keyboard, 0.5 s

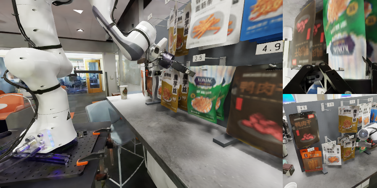R 236 16 532, 79 50 -36, 41 0 91, 60. Camera 291, -1 19 98, 100 3 0

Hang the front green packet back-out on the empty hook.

-
